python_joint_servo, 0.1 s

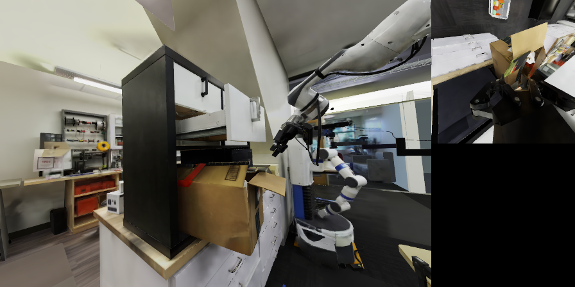R joints -12 -4 -24 -122 49 117 -53, 535 -200 346, 49 50 -72, -4 83 55, 51. Camera 380 524 370, 57 -82 5, -82 -57 -5
arm.servo_j([-0.212, -0.071, -0.417, -2.128, 0.857, 2.033, -0.931])
arm.gripper.move(0.051)

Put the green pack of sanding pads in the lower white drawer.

arm.servo_j([-0.220, 0.051, -0.440, -2.014, 0.897, 1.930, -0.965])
